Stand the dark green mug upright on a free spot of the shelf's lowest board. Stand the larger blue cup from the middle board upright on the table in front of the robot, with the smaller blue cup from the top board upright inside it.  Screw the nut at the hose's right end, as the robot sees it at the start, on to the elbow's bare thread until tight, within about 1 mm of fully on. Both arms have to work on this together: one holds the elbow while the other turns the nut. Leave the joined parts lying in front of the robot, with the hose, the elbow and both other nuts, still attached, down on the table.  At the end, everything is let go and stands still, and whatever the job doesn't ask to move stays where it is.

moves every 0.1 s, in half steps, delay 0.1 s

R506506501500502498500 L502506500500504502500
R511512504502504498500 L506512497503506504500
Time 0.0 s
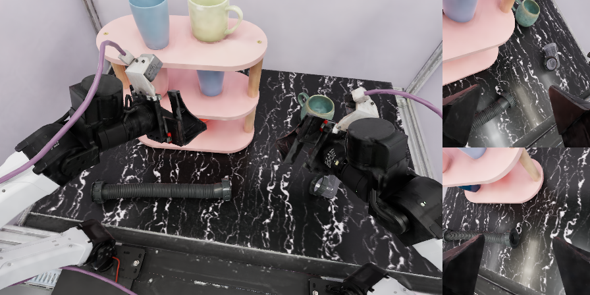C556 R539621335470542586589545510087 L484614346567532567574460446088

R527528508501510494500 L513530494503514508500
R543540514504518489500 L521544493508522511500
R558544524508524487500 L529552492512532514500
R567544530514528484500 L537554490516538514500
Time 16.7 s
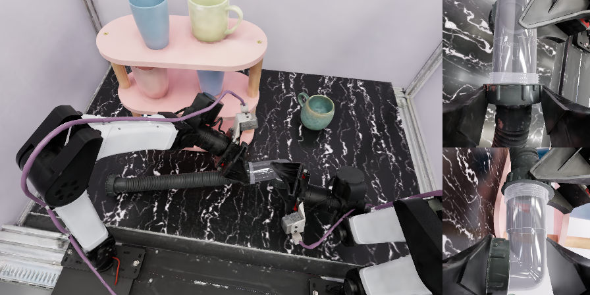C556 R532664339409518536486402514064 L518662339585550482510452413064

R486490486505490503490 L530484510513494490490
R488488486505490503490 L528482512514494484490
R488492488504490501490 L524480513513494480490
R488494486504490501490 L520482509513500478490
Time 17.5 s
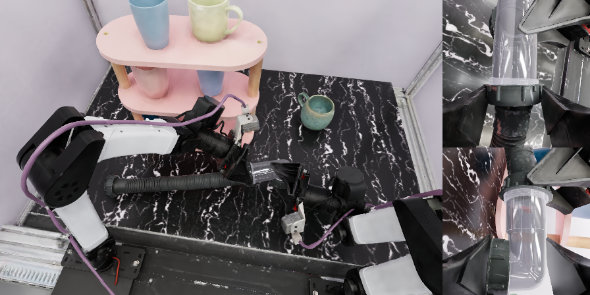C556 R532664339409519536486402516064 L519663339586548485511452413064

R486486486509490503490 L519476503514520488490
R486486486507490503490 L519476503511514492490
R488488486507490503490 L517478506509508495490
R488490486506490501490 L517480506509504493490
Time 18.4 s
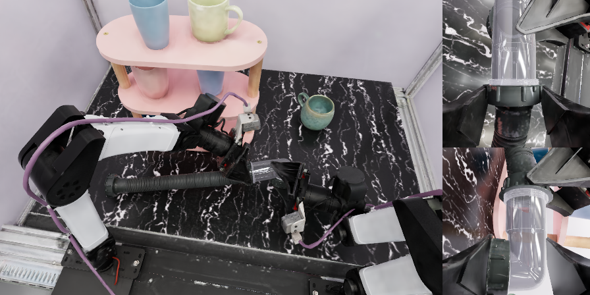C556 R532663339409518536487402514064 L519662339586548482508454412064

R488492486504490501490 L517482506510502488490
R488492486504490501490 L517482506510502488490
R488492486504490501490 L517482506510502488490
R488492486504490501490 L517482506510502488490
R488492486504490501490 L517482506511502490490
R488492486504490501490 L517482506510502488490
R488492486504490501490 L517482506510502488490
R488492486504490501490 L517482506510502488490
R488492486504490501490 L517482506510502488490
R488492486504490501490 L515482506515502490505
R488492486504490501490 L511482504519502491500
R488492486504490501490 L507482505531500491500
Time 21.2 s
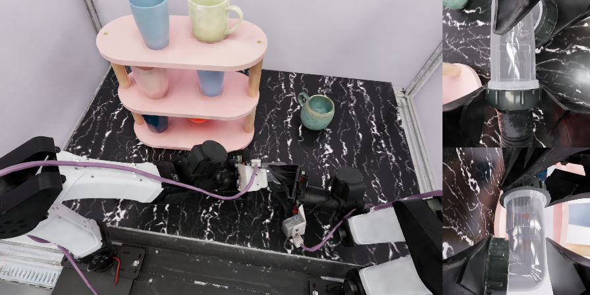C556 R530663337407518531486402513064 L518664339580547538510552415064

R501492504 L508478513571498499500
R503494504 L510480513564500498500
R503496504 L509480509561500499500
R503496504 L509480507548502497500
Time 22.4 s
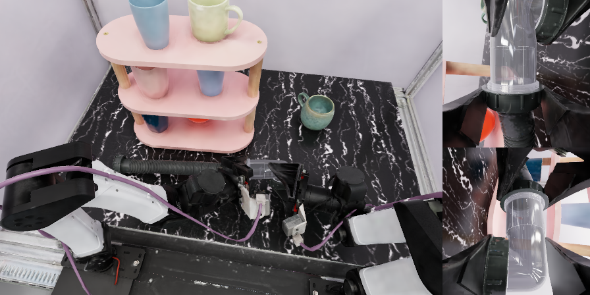C556 R530661337407516532487401510063 L518662342577528557509584446064

R502508500 L509494493501506496500
R502508500 L509494491499506496500
R502508500 L509494491499506496500
R502508502 L509494491499506496500
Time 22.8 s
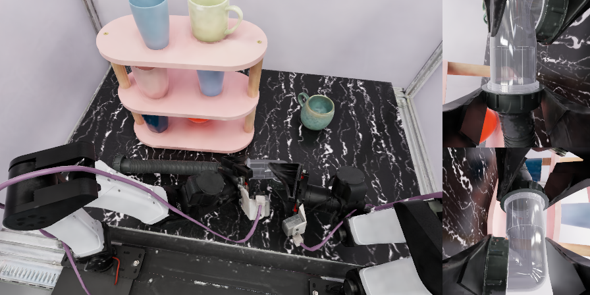C556 R530661337407516532487401510063 L518662342578527557509585447064

R502508502 L509494493499506496500
R502508502 L507494493497506496500
R502508502 L507494493
R502508500492502499490 L507494493
R502506500488502500490 L507494493
R502506500477504497490 L507494493
R502504500467504497490 L507494495
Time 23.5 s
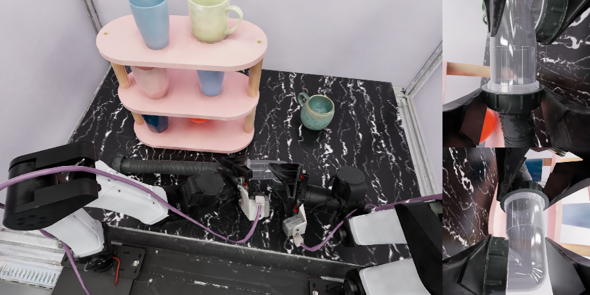C556 R530661337407517532487402512063 L518662342578527556509584447064

R502502500455506495490 L505494495
R500504500446506494490 L505494495
R500508500438506493490 L505496495
R500512500436508493490 L503498495
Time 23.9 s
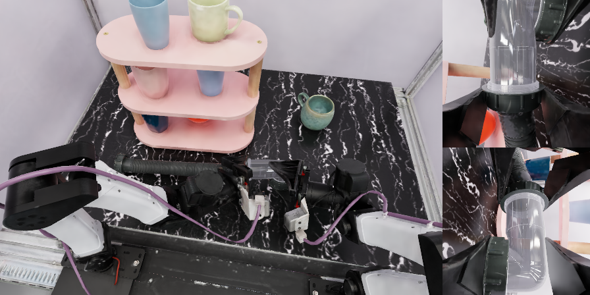C556 R530659336407524529485406530063 L518661342579526556511584447064

R500514498438508493490 L503500495
R501516496438508493490 L505502493503504504500
R501518496445508494490 L505500491503506506500
R503518495453510495490 L505500491505506505500
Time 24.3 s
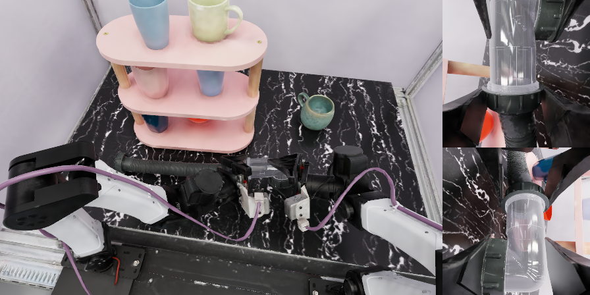C556 R530658336408531523483414548063 L518661343578525557513583445065

R503520495463510495490 L505500491505506505500
R504522497469510497490 L505500491505506507500
R504522497473510496490 L505500491505506507500
R504522497475510496490 L505500491505506507500
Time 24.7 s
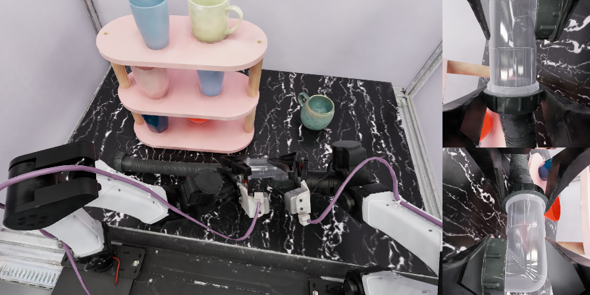C556 R530658336408533522483417553063 L518661343578525557513582445065

R504522499475510496490 L505500491505506507500
R504522499477510497490 L505500491505506507500
R504522499477510497490 L505500491505506507500
R504522499477510497490 L505498491505506507500
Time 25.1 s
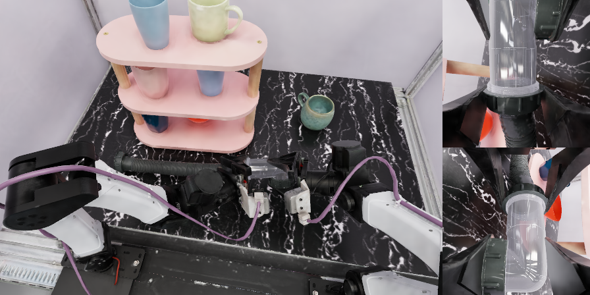C556 R530658336408533521483417554063 L518661343578526557513582445065

R504522499479508497490 L505498491505506507500
R506522499479508495490 L505498491505506507500
R506522499479508495490 L505498491505506507500
R504520499479508497490 L505498491507506505500
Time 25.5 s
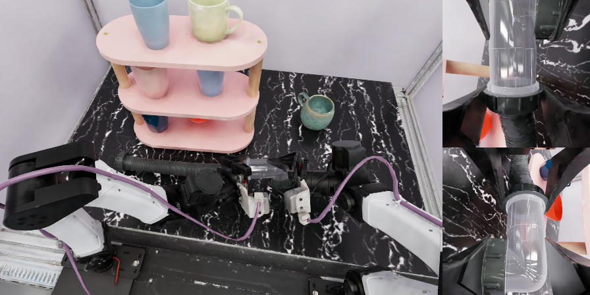C556 R530658336408533521483418555063 L518662342578526556513582445065

R504520501483508496490 L505498493507506505500
R506520501485508496490 L505496493507506505500
R507518503487508496490 L505494493507506505500
R507518503489508496490 L505494493507506505500
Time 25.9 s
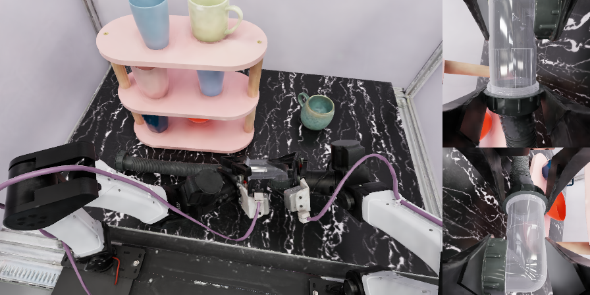C556 R529658336408533520484420558063 L518662342578527556512582444065

R507518503489508496490 L505494493507504505500
R507518503491506495490 L505494493507504505523
R507518503491506495490 L505492495507504505523
R507516507497506494490 L502494500507500503519
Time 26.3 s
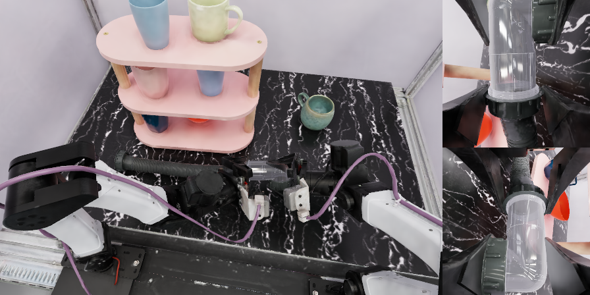C556 R528660334408535518484425564063 L521661338583526549507583445086

R513504518507506495490 L482502527503486504500
R513496520513506494490 L475504534501480504500
R513496518515506494490 L477504534498480502500
R511496517514504496490 L478504528498482502500
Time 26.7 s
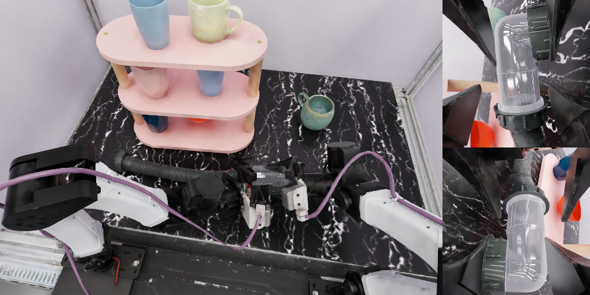C556 R529661333408536518484427566063 L522660338584525549506584447087

R508494515512504496490 L482502513498486502500
R508496511510504497490 L480500501498488502500
R507498509506504497490 L477492481498492502500
R505498505 L476480459
